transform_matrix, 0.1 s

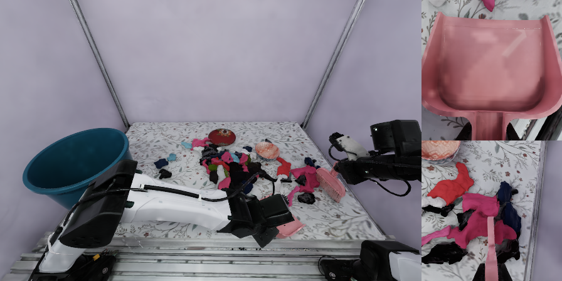R 248 -407 176, 63 -5 -78, 25 -93 27, 8. L 122 -152 47, 30 -46 -84, -84 -54 -1, 26. Camera -92 8 579, 77 2 -64, 2 -100 -1
right matrix: 0.738 0.249 0.627 0.248 0.360 -0.931 -0.053 -0.407 0.571 0.266 -0.777 0.176; gripper: 0.008
left matrix: 0.448 -0.842 0.301 0.122 -0.707 -0.540 -0.457 -0.152 0.547 -0.008 -0.837 0.047; gripper: 0.026

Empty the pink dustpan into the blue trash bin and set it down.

right matrix: 0.582 0.548 0.601 0.244 0.571 -0.802 0.178 -0.396 0.579 0.240 -0.779 0.172; gripper: 0.000
left matrix: 0.448 -0.845 0.291 0.121 -0.716 -0.534 -0.449 -0.150 0.535 -0.007 -0.845 0.042; gripper: 0.000
